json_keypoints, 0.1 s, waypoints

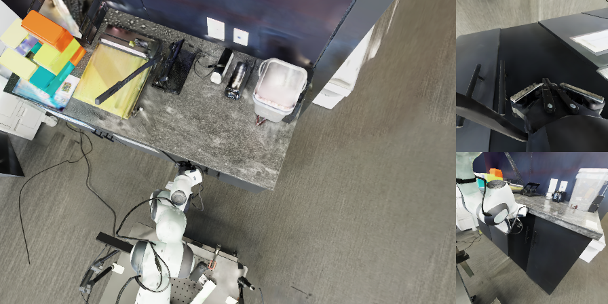R 704 210 209, 53 22 -82, 1 96 27, 0. Camera 574 -81 1833, 16 7 -98, 40 -92 0
{"arm": {"points": [640.4, 183.1, 306.7, 704.1, 200.2, 206.0, 704.4, 219.8, 211.5]}}

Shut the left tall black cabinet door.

{"arm": {"points": [649.0, 179.0, 304.3, 714.3, 196.0, 204.5, 714.1, 215.3, 209.7]}}
